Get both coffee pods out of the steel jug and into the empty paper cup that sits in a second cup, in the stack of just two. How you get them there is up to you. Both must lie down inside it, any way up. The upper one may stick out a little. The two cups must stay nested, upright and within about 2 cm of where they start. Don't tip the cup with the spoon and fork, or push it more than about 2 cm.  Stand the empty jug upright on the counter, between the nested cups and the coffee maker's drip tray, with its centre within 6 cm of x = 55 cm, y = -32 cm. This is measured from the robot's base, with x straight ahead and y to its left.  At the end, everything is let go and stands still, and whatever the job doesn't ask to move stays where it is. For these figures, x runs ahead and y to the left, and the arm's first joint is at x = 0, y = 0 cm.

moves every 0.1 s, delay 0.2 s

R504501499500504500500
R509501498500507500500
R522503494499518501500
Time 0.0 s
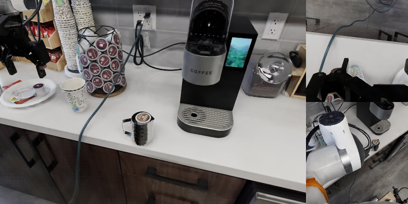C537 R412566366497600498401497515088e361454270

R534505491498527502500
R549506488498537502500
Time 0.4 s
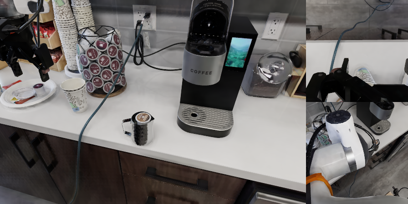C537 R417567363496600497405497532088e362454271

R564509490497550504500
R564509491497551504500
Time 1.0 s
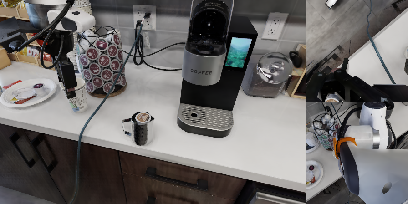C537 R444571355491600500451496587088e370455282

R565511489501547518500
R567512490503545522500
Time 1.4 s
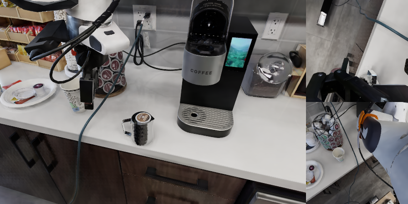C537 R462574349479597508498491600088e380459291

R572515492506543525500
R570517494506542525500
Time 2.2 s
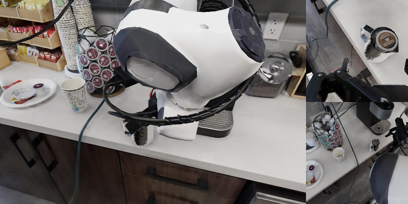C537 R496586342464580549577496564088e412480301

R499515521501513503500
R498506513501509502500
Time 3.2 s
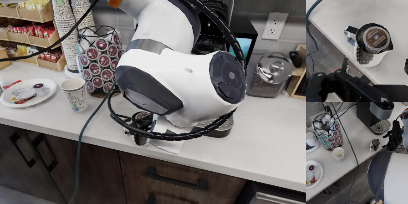C537 R498594348469577556588501548088e414484304

R498497501
R498498501
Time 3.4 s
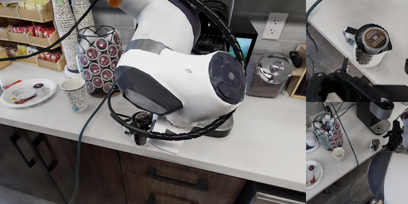C537 R498594348469577556588501547088e414484304

R499499500
hold
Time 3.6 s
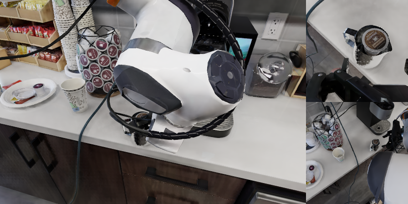C537 R498594349469577557588501547088e414483303

hold
hold
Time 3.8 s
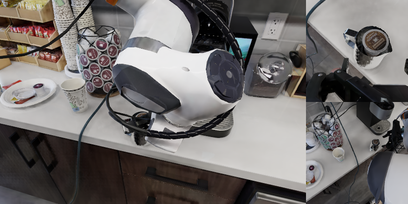C537 R497593349470576557588501547088e413483303

hold
R499503502
R498505505
R494512513
R491519519500499499500
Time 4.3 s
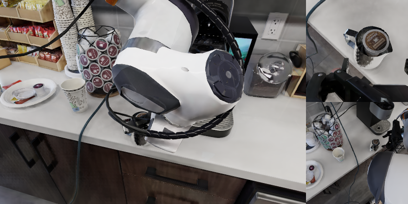C537 R497594349470576557588501547088e413483303

R488526523
R487532525
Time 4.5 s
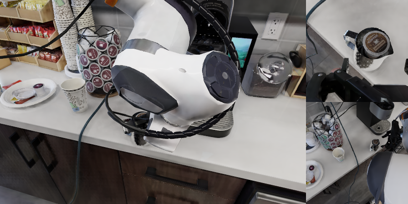C537 R496595351470576557589500546088e413483304

R489534523
R491534519
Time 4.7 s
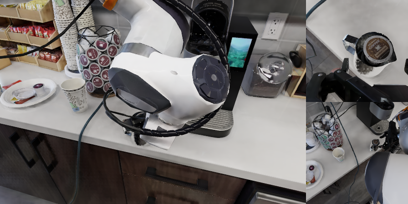C537 R494598355470576557589500546088e413483305

R495528513
R499521508
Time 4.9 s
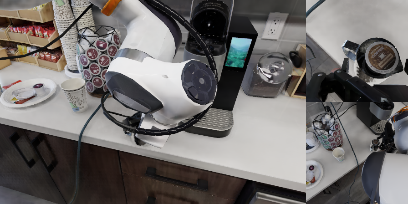C537 R492602358470576557589501546088e413484307

R502514503
R504509501501497498500
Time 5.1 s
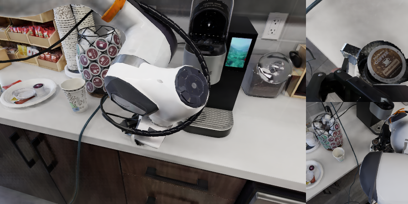C537 R490605361470576557589502546088e413485308

R504507500501497498500
R504506500501497498500
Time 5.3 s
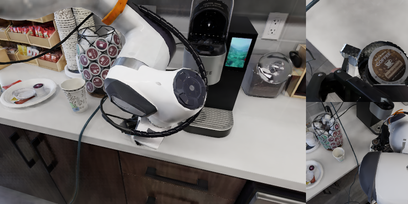C537 R490607361469577557589502545088e413486309

R504506500501497498500
R504506500501497498500
R504506500500498499460
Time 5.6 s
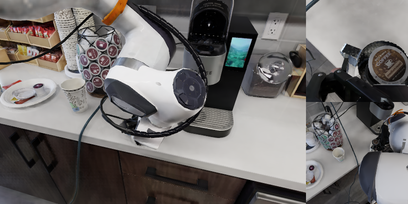C537 R490607361470577557589502546088e413486309

R504505500500499499460
R505503500500499500460
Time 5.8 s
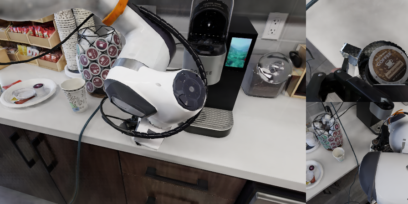C537 R490607361469576557588501547087e413486309

R504501500500499500460
R502501499500500500460
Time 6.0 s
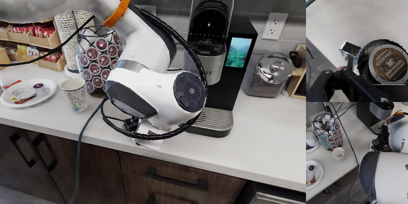C537 R490608361469576557588500547073e414487309

R500501499500500501460
R499501499500500501460
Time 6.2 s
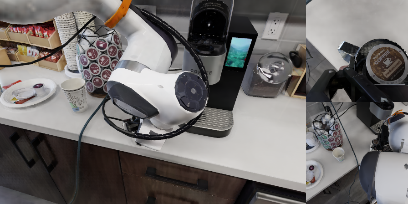C537 R491608362470577557588500547070e414487309

R498501499
R498501499
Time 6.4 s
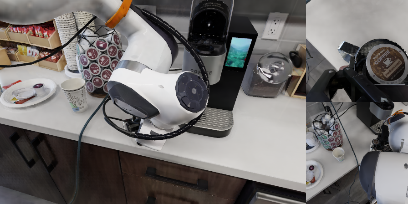C537 R491608362470577557588500547070e414488309

R498501499
R498501499
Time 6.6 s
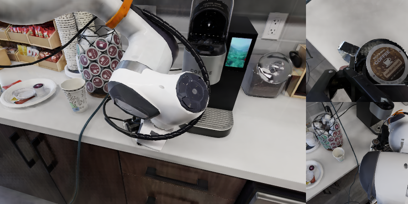C537 R491608362470576557588500547070e414488309

R498501499
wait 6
R499496500
R499492500
R499476500499499500490
R499460500499497500490
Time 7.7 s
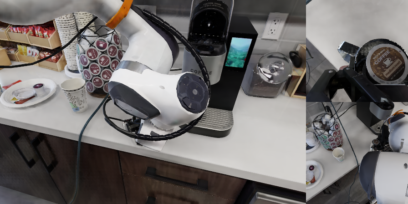C537 R491608361469576557588500547070e414488309

R493441505497493498490
R488424509495489495490
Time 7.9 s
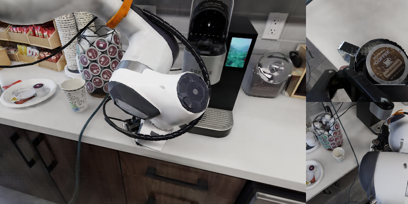C537 R491607361469576557588500548070e414488310

R474420518489484491490
R463421525485481487490
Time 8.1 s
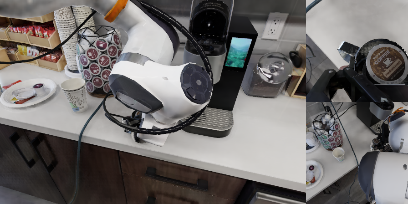C537 R490602362467577554585500552070e412486309

R451431532482479484490
R444441534480478481490
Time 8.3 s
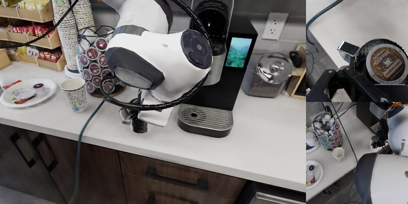C537 R488593364466581547580499560070e408481309

R443455533481479477490
R445464531482479474490
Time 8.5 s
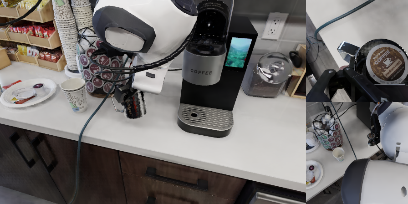C537 R481584370466588535572500570070e400475310

R447474529484481471490
R448481527485481469490
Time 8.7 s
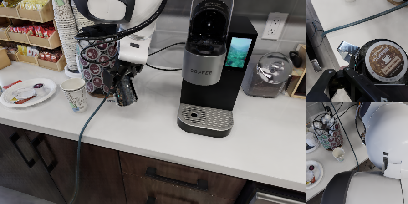C537 R473579377473594521562501579070e392471311

R450485527487482468490
R450486528489482468490
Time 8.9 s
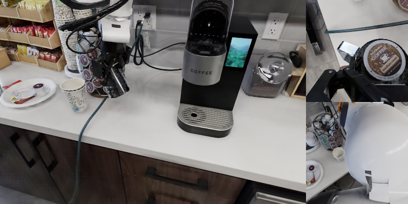C537 R465577382484598508553502585070e385467311

R457488526490484468490
R464490523491487468490
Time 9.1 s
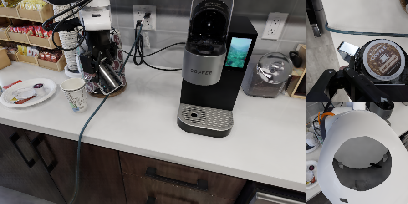C537 R458577386500600497544503590070e379465310

R475494516493491468490
R484498511494494468490
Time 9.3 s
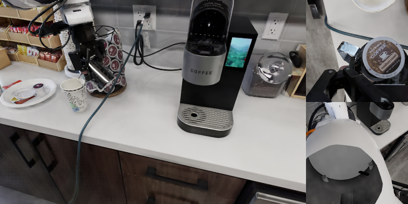C537 R451577390516598489536504593070e374464310

R491499508496496470490
R496500507498497472490
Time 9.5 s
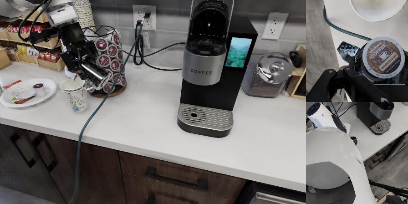C537 R447578392533593483532506594070e371463311

R499499507499498479490
R500497507500498484490
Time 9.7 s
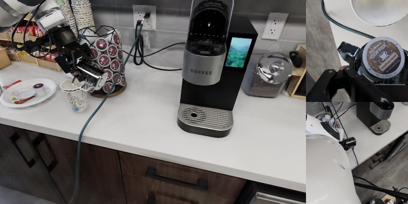C537 R445580392547586480531505595070e368464312

R501492507501499490490
R501489507502499494490
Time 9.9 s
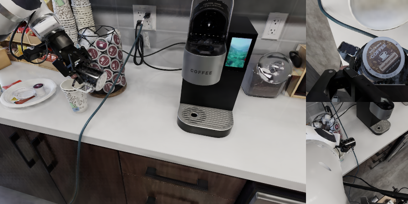C537 R445582392555580479531504595070e367465314

R501486507503499496490
R501485507503498497490
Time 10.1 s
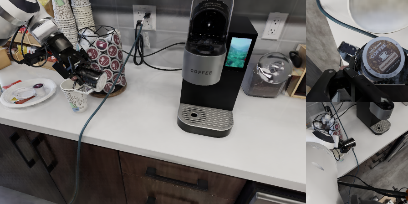C537 R445583392559578478531504595070e366465316

R500485508503498497490
R499486508503498497490
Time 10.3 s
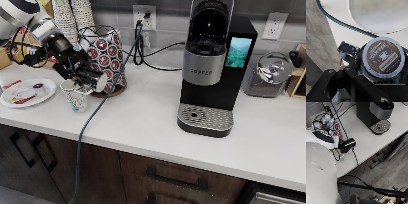C537 R446583392559578477532504595070e366466316

R498487507503498498490
R497490505
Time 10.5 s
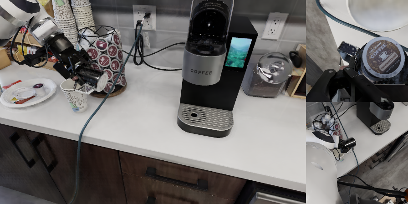C537 R446582392560577478531503595070e366465316

R497493502
R498497500
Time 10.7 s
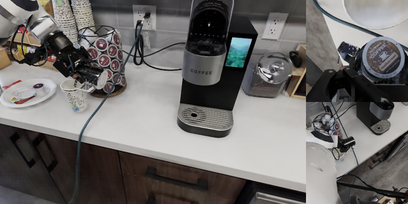C537 R446581394561576479531501595070e366465315

R498501498
R498503497
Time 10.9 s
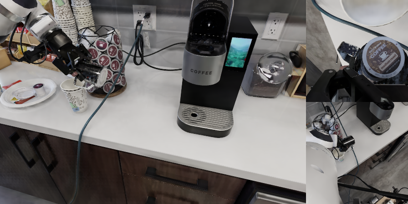C537 R446579394562576481530500595070e366465315

R498504497
R498503498
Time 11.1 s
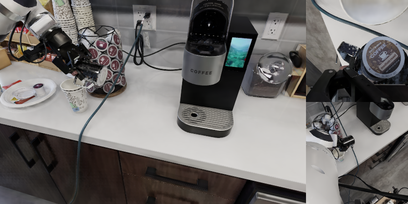C537 R446579395562576481530500595070e366464314

hold
hold
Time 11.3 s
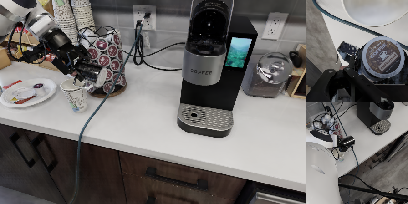C537 R445579394561576481530500595070e366464314

hold
hold
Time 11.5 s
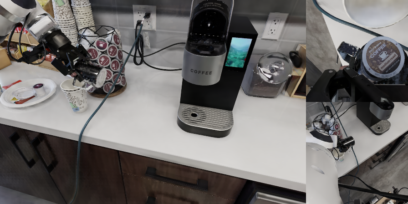C537 R445580394561577480530500595070e366464314

hold
hold
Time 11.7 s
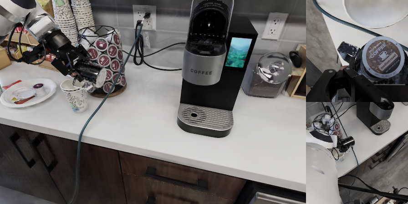C537 R445580394561577480530500595070e366464314

hold
hold
hold
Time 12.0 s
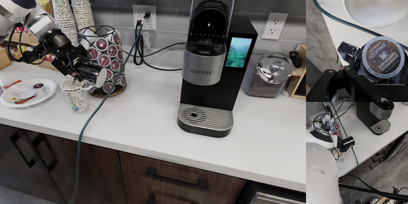C537 R445580394561577480530500595070e366464314

hold
R500500500499500498490
R499501500499500495490
R497502499497500489490
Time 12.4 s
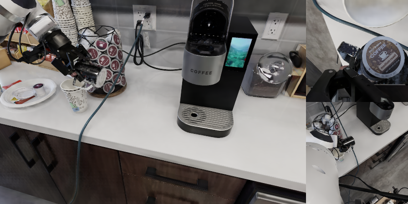C537 R445579394561577481530500595070e366464314

R494503498495501484490
R492504499493501481490
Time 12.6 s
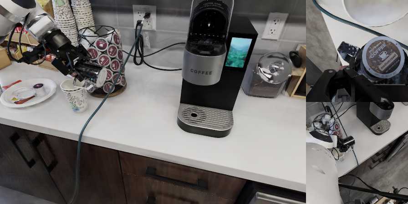C537 R446579394563575481530500596070e366464314

R491505501492501479490
R493505504492500479490
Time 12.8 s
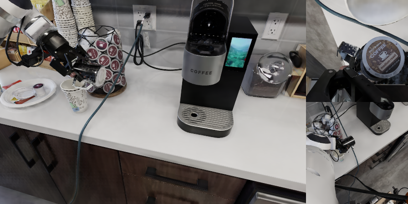C537 R445579393569569479530499595070e364465315

R496504505493500479490
R498502507493500479490
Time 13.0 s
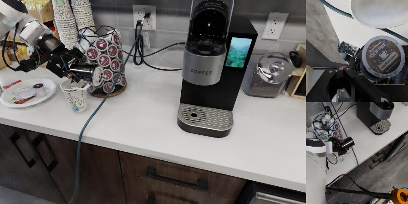C537 R443579392575561476530500595070e362466317

R500499508493501479490
R500497510493501479490
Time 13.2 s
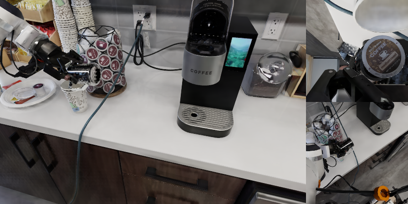C537 R441579392581553475530500596070e360468320

R499496511493500479490
R499497511494500479490
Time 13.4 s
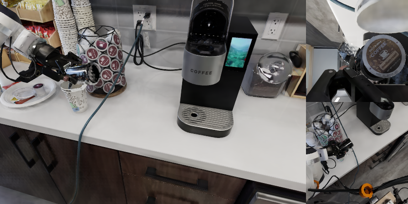C537 R441579391585544473530500595070e357470323

R498497510494500480490
R499498510495500484490
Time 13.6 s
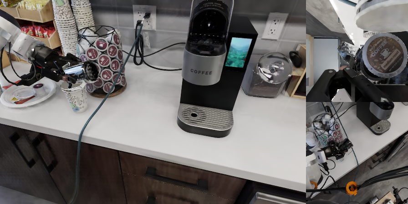C537 R440578392589536472530500595070e355473326

R500498509495500487490
R502498509497500491490
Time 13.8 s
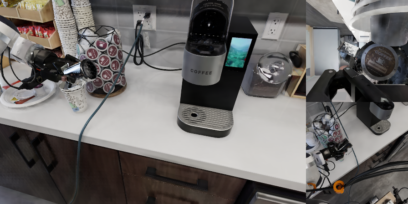C537 R440578392592527471530500595070e353475329

R503498507498501494490
R503498506498501496490
